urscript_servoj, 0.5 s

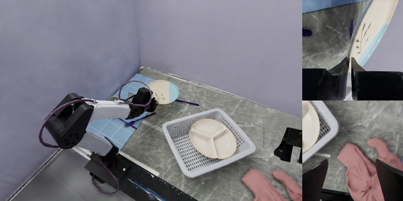R joints -9 64 70 -57 -12 -15, 267 -319 233, 65 11 -76, 18 -98 1, 86. L joints -13 73 32 4 -18 -104, 363 243 109, 81 14 -57, 57 10 82, 5. Camera -120 6 703, 60 33 -73, 48 -88 -1
servoj([-0.1525, 1.1129, 1.2258, -0.9975, -0.2099, -0.2604]) # right
rq_move(1) # right
servoj([-0.2260, 1.2768, 0.5537, 0.0726, -0.3158, -1.8119]) # left
rq_move(239) # left

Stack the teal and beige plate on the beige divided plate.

rq_move(0) # right
servoj([-0.3971, 1.1644, 0.7034, -0.2235, -0.1754, -1.7233]) # left
rq_move(255) # left
